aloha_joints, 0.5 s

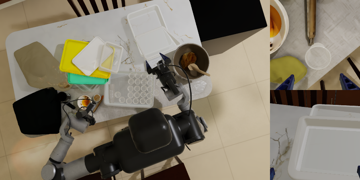R joints 11 -20 4 -134 -9 40 -80, 436 -235 162, 95 12 -29, 13 -99 2, 103. L joints 2 82 -4 -139 72 82 93, 224 313 101, 7 -7 -99, -78 -62 -1, 59. Camera 185 -8 1410, 8 -3 -100, -36 -93 0
[0.033, 1.436, -0.073, -2.422, 1.259, 1.423, 1.618, 0.57, 0.196, -0.353, 0.075, -2.347, -0.161, 0.701, -1.402, 1.00]

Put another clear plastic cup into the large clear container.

[0.015, 1.362, -0.191, -2.371, 1.146, 1.395, 1.644, 0.58, 0.196, -0.353, 0.075, -2.347, -0.161, 0.701, -1.402, 1.00]
